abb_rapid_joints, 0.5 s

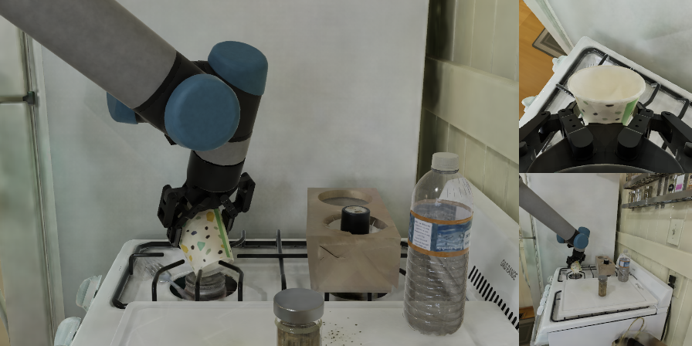R joints -168 -71 111 -126 -66 -98, 467 336 80, -14 39 -91, 95 32 -1, 75. Camera 347 -569 429, 22 94 -27, 97 -23 0
MoveAbsJ [-168.4,-71.1,110.7,-125.9,-66.0,-98.0], vmax, fine, tool0;
g_MoveTo 74.6;

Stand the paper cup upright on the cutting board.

MoveAbsJ [-172.6,-73.5,109.8,-118.2,-56.3,-103.9], vmax, fine, tool0;
